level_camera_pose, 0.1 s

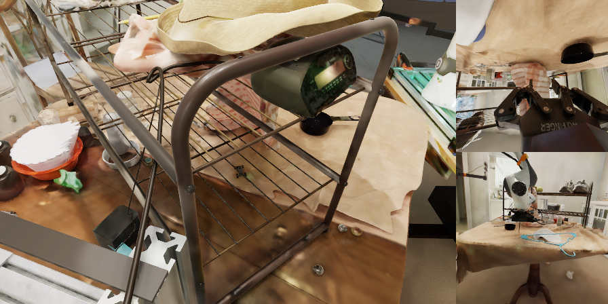R 169 371 778, -48 51 -71, 83 0 -56, 51. Camera 496, 0 64 77, 100 0 0
R542593444452551429583500444051

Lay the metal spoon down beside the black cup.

R531594446445556438574499433051
